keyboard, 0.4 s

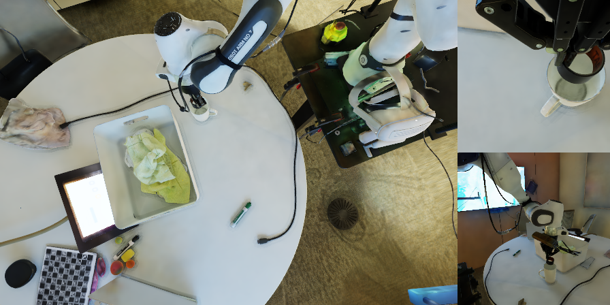R -109 784 333, 9 99 -14, -53 16 83, 6. Camera 949, 0 98 19, 100 0 0

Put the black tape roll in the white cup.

> a2 w1 x6
